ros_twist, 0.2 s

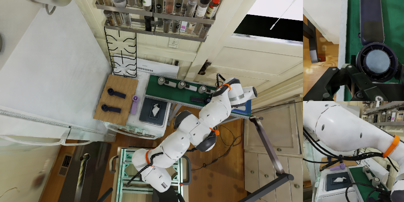R 495 -435 95, 6 51 -86, 99 -15 -2, 56. Camera 132 -7 1152, 31 3 -95, 6 -100 -1

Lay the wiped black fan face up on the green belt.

twist: {linear: {x: 0.000, y: 0.000, z: 0.000}, angular: {x: 0.00, y: 0.00, z: 0.00}}
gripper: {position: 0.016}
